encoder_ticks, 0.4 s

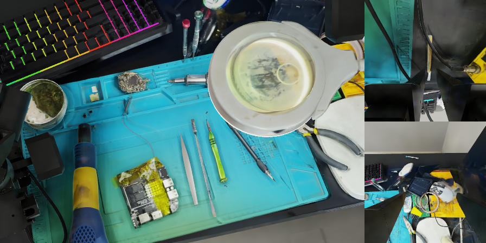R joints -1 68 65 -37 1 1, 351 -318 247, 75 -3 -66, -3 -100 0, 86. L joints -24 87 47 -36 -17 146, 285 236 44, 34 17 -93, -22 97 10, 17. Camera -50 25 792, 44 -9 -89, -20 -98 1
2040,2821,2782,1622,2058,2057,86,1770,3034,2586,1634,1854,3704,17

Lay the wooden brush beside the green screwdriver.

2040,2821,2782,1622,2058,2057,86,1774,3100,2599,1653,1847,3723,17
